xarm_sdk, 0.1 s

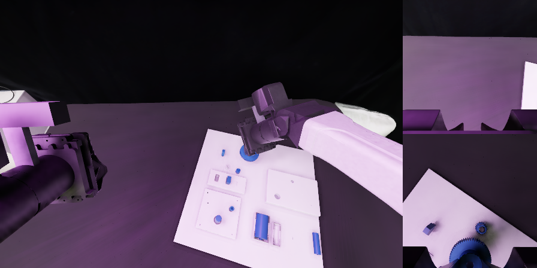R 446 -122 63, 40 13 -91, 28 -96 -1, 30. L 335 248 232, 74 0 -67, 0 -100 0, 25. Camera 208 49 547, 54 -3 -84, -5 -100 0
right.set_servo_cartesian([446.3, -121.9, 62.9, -179.3, -25.0, 15.9])
right.set_gripper_position(344)
left.set_servo_cartesian([334.7, 247.8, 231.9, -179.6, -48.1, -0.3])
left.set_gripper_position(286)

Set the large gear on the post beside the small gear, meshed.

right.set_servo_cartesian([455.0, -110.5, 63.0, -179.7, -27.5, 17.0])
right.set_gripper_position(0)
left.set_servo_cartesian([334.7, 247.9, 231.8, -179.8, -48.0, -0.2])
left.set_gripper_position(282)
